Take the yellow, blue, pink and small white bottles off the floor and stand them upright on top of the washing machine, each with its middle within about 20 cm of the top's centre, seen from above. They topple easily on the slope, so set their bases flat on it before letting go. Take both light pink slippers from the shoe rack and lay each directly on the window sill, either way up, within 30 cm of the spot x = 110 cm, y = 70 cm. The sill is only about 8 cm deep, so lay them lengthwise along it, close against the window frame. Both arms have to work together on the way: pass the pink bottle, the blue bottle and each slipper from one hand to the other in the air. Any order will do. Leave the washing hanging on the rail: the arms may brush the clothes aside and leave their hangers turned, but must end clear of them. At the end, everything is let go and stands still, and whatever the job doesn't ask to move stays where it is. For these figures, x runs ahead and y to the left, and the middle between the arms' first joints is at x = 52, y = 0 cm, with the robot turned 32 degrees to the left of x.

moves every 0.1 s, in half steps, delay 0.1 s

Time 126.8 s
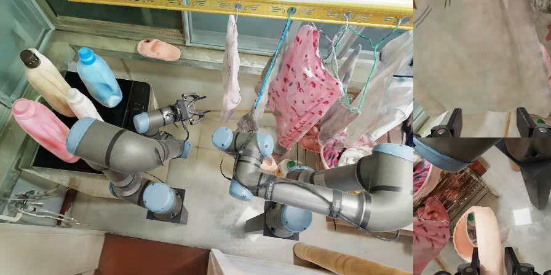C568 R559768332551586500434539435029 L507753393586527544530543415060

R491374491473448532490 L565460360471540484500
R491376493474448530490 L565464360471540486500
R494378497480446530490 L564470356469538489500
R492382503484446529490 L564476356469538491500
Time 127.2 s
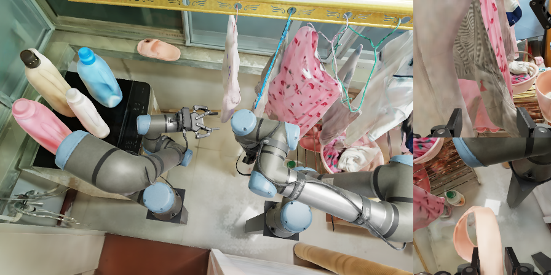C568 R556742330530595496456510411029 L520744364597522513508521403060

R493404507492454525490 L561480366471534494500
R493426509496464520490 L556480377476532496500
R496462504499482510490 L541484408480522498500
R498482502499492506490 L528490431486516499500
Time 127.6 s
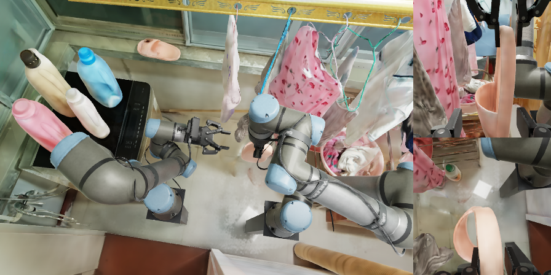C568 R555726331516599498481501402029 L531740341598518489488505401060

L513496469492508501500
L505500486
hold
hold
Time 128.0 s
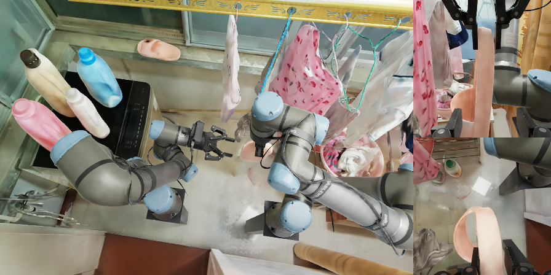C568 R555725331515599497483500401029 L533739335597517483483500402060

hold
hold
hold
hold
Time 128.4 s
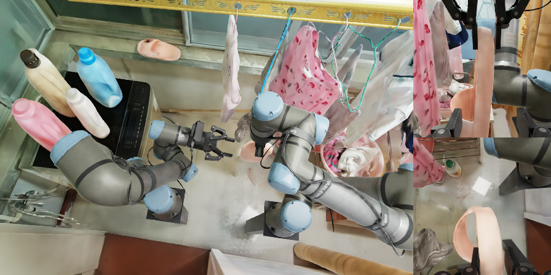C568 R555725331515599497483500401029 L533739335597517483483500402060

L518506497498500500500
L534510493494498500500
L549514488494498500500
L551512488
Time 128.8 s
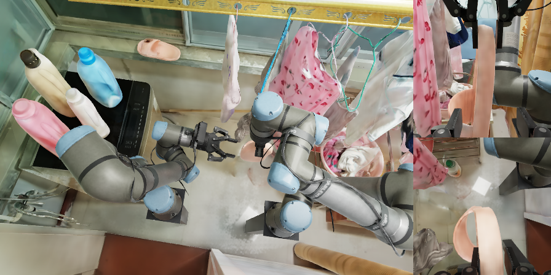C568 R555725331515599497483500401029 L537740334597517483483498401060

L549510490
L546508492
L538506495
L536504495
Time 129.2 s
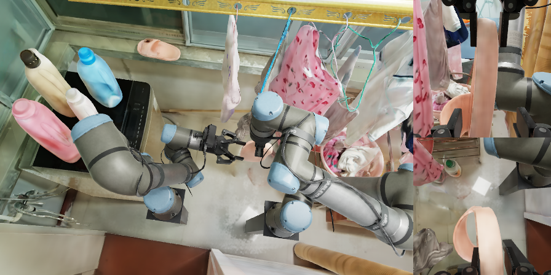C568 R555725331515599497483500401029 L545742332597517483483497401060

L520502496
L510500499
L500500500498500498460
L500500500498500498460
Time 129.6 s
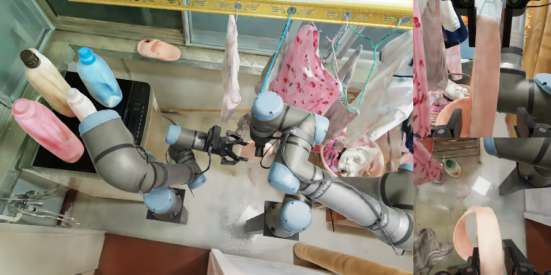C568 R555725331515599497483500401029 L549742332597517483483497401060

L500498500500500500460
L500498500500500500460
L500498500500500500462
L500498498500500498462
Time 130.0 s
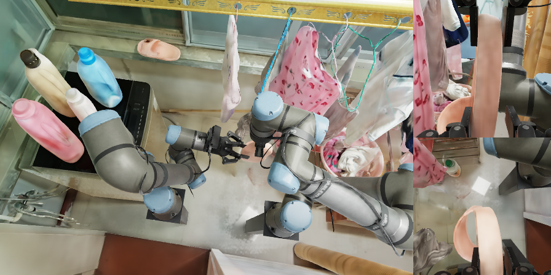C568 R555725331515599497483500401029 L549743332597517483484497401038

L500498498500500500462
hold
hold
hold
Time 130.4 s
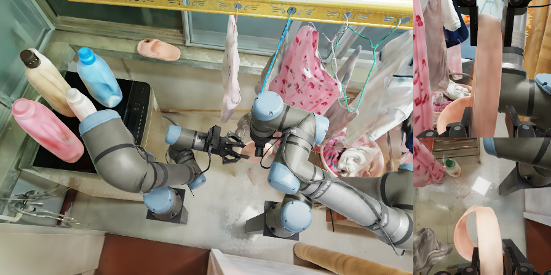C568 R555725331515599497483500401029 L549743332597517484484497401038

hold
hold
hold
hold
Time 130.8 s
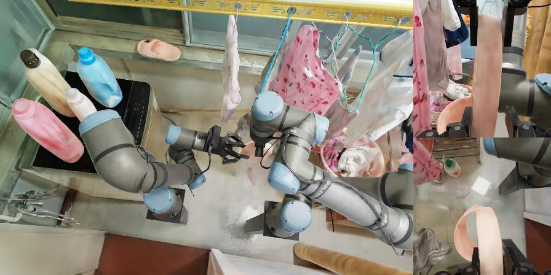C568 R555725331515599497483500401029 L549743332597517484484497401038

hold
hold
hold
hold
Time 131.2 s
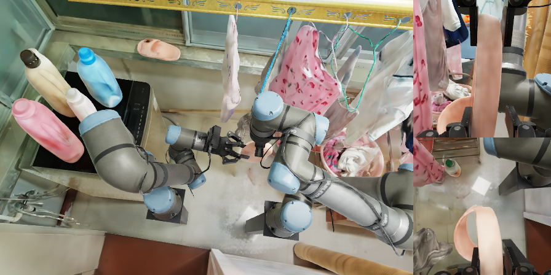C568 R555725331515599497483500401029 L549743332597517484484497401038

hold
hold
hold
hold
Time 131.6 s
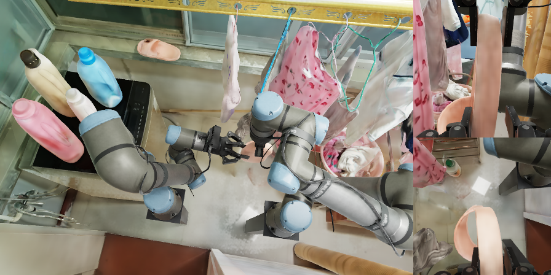C568 R555725331515599497483500401029 L549743332597517484484497401038

hold
hold
hold
hold
